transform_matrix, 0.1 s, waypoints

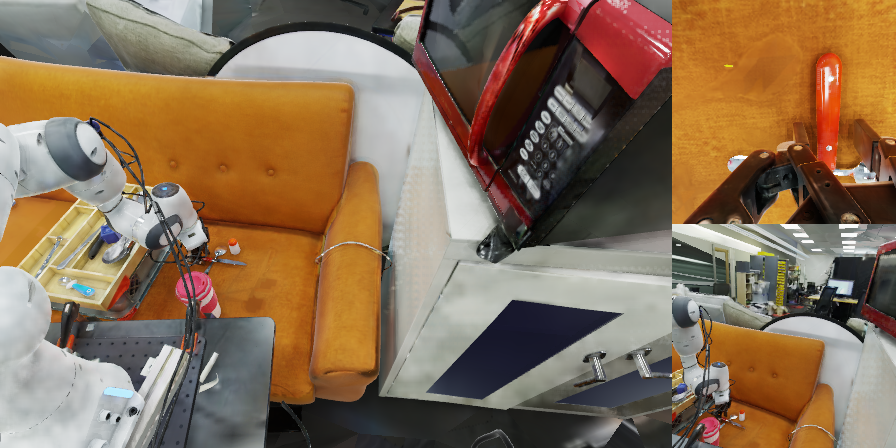R 524 18 65, 1 0 -100, 98 -19 1, 39. Camera -125 -418 1092, 61 -2 -80, -3 -100 0
matrix: 0.188 0.982 0.010 0.524 0.982 -0.189 0.003 0.018 0.005 0.009 -1.000 0.065; gripper: 0.039

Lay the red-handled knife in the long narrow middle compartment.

matrix: 0.198 0.980 -0.003 0.524 0.980 -0.198 -0.001 0.017 -0.002 -0.002 -1.000 0.058; gripper: 0.038
